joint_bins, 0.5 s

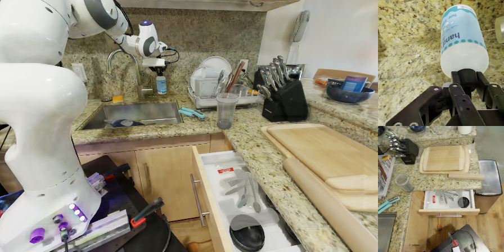R joints 48 45 -16 -71 21 148 -16, 708 531 186, 43 35 -83, -65 76 -2, 27. Camera 35 -435 368, 63 63 -46, 71 -71 0

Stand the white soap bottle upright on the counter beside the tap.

128 138 127 139 127 127 132 0
